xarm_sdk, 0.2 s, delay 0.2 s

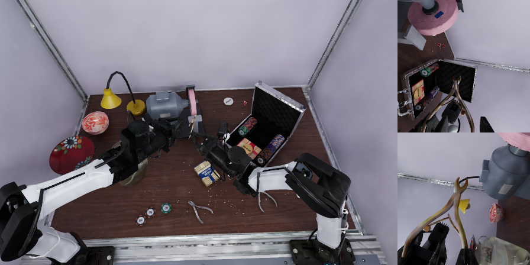R 354 15 208, 71 70 11, 19 -4 -98, 4. L 364 65 262, 74 -63 -25, 23 -11 97, 34. Camera -90 -2 882, 56 0 -83, -3 -100 -2
right.set_servo_cartesian([353.8, 14.6, 207.7, -83.6, -9.1, -46.3])
right.set_gripper_position(39)
left.set_servo_cartesian([364.4, 64.6, 261.8, 104.3, 3.4, 50.2])
left.set_gripper_position(301)

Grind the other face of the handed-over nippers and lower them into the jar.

right.set_servo_cartesian([354.5, 14.4, 206.6, -84.0, -9.5, -46.3])
right.set_gripper_position(0)
left.set_servo_cartesian([368.9, 59.8, 269.5, 100.7, 4.6, 50.8])
left.set_gripper_position(307)
